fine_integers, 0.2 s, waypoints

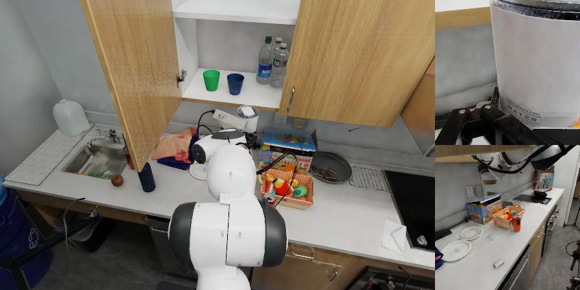R 714 41 440, 87 -37 -32, -39 -92 0, 81. Camera -143 -23 1122, 72 16 -67, 22 -98 0
71395,4117,44005,23310,-4733,16767,8124

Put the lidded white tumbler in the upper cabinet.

71438,4050,53198,23863,-3508,17283,4132
